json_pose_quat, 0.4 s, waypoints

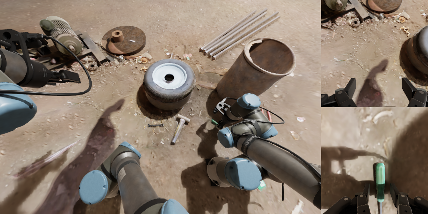R 269 -371 21, 0 0 -100, 67 -74 0, 43. L 371 365 416, 48 0 -88, 2 -100 1, 88. Camera 63 28 772, 44 -2 -90, -7 -100 -1
{"right": {"position": [0.269, -0.371, 0.021], "rotation": [0.001, -0.933, -0.359, 0.001], "gripper": 0.043}, "left": {"position": [0.371, 0.365, 0.416], "rotation": [0.001, 0.968, 0.012, 0.249], "gripper": 0.088}}

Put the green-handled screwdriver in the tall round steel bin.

{"right": {"position": [0.269, -0.371, 0.018], "rotation": [0.001, -0.934, -0.358, 0.001]}}
